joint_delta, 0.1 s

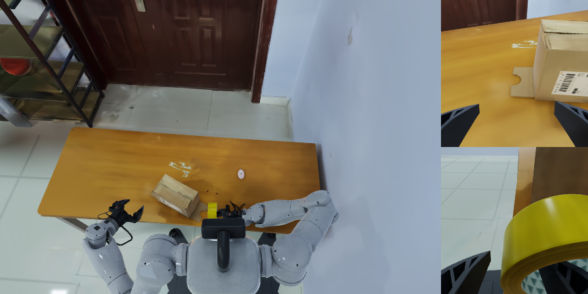R joints -26 -49 -38 -99 47 -17 5, 242 53 48, 0 88 -47, 100 0 0, 46. L joints 122 -69 -138 -102 -6 18 -67, 304 438 133, 75 -33 -57, -40 -92 1, 89. Camera -130 -1 1424, 51 1 -86, 1 -100 -1

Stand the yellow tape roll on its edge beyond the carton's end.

R504510498495498498505499 L500500500500500500500501
